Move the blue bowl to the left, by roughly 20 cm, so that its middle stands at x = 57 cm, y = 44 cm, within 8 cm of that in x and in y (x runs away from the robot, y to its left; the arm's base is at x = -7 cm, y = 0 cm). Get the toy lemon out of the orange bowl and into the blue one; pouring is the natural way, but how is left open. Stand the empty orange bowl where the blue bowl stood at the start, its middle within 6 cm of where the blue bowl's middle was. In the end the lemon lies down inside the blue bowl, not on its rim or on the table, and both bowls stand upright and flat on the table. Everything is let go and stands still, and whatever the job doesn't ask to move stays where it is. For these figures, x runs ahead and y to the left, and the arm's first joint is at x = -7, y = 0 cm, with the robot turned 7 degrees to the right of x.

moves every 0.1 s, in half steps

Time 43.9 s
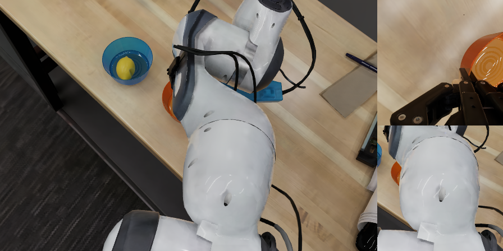C567 R516744372475597494404474486004e506641265

R485534517
R491514515506500501496
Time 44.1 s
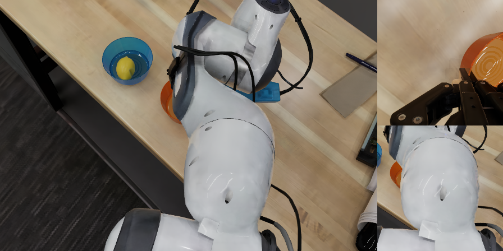C567 R516745373474596494405473486004e506642266

R494518511
R496516511504500501526
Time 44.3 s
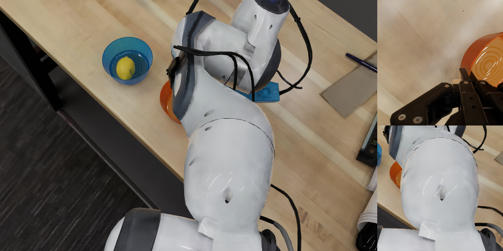C567 R515745373474596494405473486005e506643266

R496516509504502501527
R496516509504502501524
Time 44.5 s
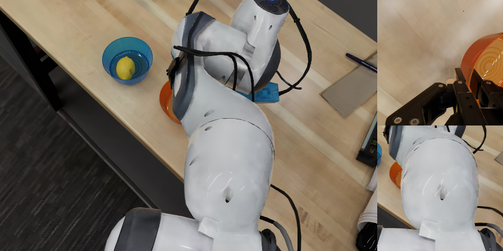C567 R515746373474596494405473486019e507643266

R498512510506502501516
R499506508504500501507
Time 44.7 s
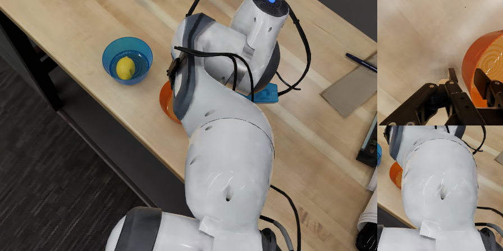C567 R515747374473596495405473486031e507643266

hold
hold
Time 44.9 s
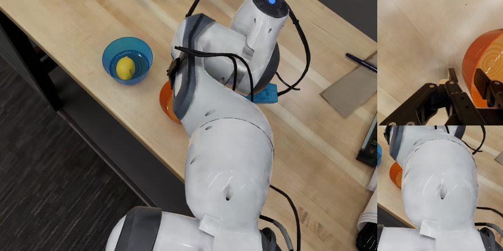C567 R515747374473596496405473486031e507644267

hold
R503498496
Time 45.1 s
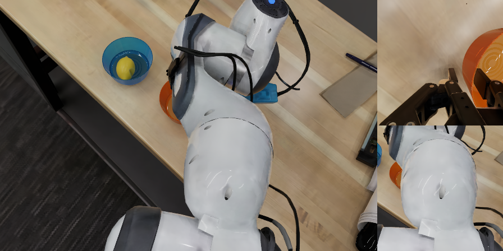C567 R515747374473596496405473485031e506644267

R501496496
R501496496
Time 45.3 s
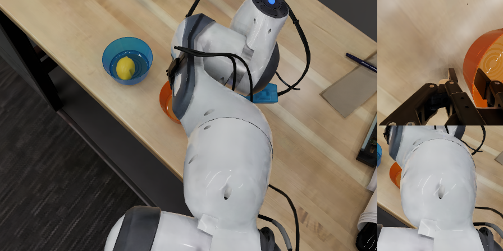C567 R515747374473596496405473485031e506644267

R501496496
R501496496
R500496498
R498496498
R498496498
R499498496
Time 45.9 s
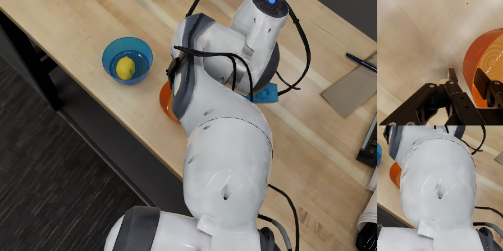C567 R515747374473596496405473485031e506643267

R499500496
R499500496
R499502496
R499502496
R499500496
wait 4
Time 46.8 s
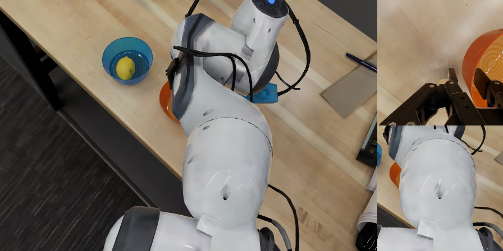C567 R515747374473596496405473485031e506643266

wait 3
R504484499
R510468500
R518434501500502500514
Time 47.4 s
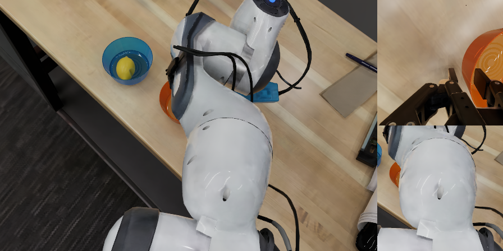C567 R516745374474596496405474485032e506642266

R526406503500500500514
R529388506500500502540
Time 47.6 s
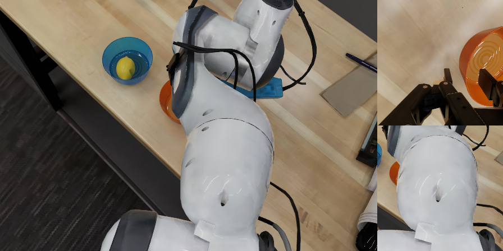C567 R517739374474597496405474485043e505640265

R533384508500500502540
R529406508498502502540
